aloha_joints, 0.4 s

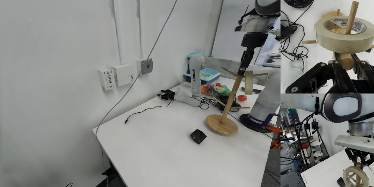R joints -2 13 -24 -101 7 112 -42, 564 -249 359, 0 2 -100, -23 97 2, 23. Camera 452 456 553, 70 -54 -48, -63 -78 -5
[-0.037, 0.220, -0.424, -1.760, 0.127, 1.948, -0.728, 0.27]

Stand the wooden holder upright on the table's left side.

[0.041, 0.117, -0.378, -1.738, 0.058, 1.845, -0.567, 0.00]
